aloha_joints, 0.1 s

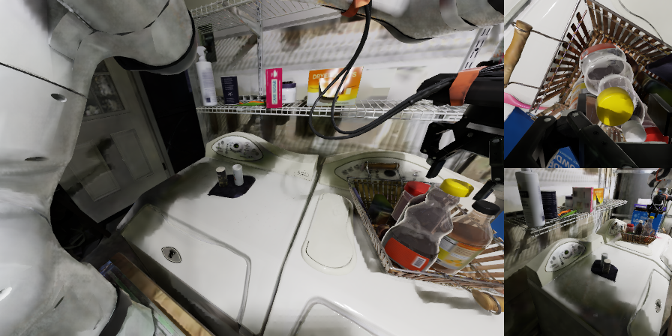R joints -7 33 -58 -84 30 103 -21, 432 -517 249, 0 1 -100, 71 70 1, 63. Camera 62 -322 441, 74 44 -51, 48 -87 -6
[-0.117, 0.581, -1.017, -1.473, 0.524, 1.801, -0.368, 0.71]

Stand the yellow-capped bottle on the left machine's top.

[-0.125, 0.595, -1.015, -1.465, 0.532, 1.810, -0.374, 0.72]
